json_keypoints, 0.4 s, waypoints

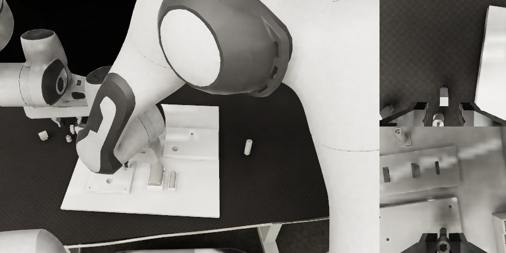R 408 132 43, 0 0 -100, -26 -97 0, 12. L 561 294 44, -1 0 -100, 0 -100 0, 32. Camera -122 3 726, 69 -5 -73, -7 -100 0
{"right": {"points": [407.9, 131.5, 163.1, 412.5, 147.0, 43.2, 404.3, 116.6, 43.1]}, "left": {"points": [562.3, 293.1, 164.3, 561.3, 267.7, 44.3, 561.5, 319.3, 44.4]}}

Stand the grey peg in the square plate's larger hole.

{"right": {"points": [408.4, 131.7, 157.3, 411.0, 141.4, 37.3, 405.8, 122.1, 37.3]}, "left": {"points": [565.2, 293.4, 146.1, 565.3, 266.6, 26.1, 565.4, 319.9, 26.1]}}
